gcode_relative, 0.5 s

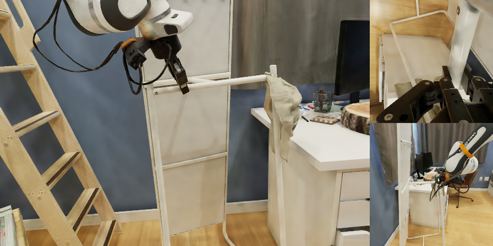R 544 147 256, 45 14 -88, 33 89 31, 20. Camera 130 -415 349, 56 78 -28, 79 -60 -8

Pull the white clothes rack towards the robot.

G91 G1 X-0.8 Y-0.5 Z-3.9 A0.4 B-0.4 C-1.3 S0.0
